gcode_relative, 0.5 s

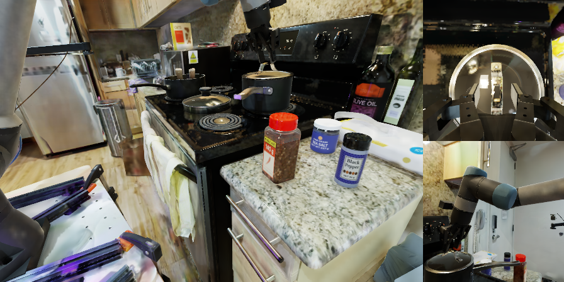R 766 181 171, 36 1 -93, 4 -100 0, 45. Camera 275 -385 213, 38 82 -43, 89 -44 -6

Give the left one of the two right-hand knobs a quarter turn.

G91 G1 X87.6 Y-21.4 Z41.4 A0.8 B-25.7 C-1.3 S27.9
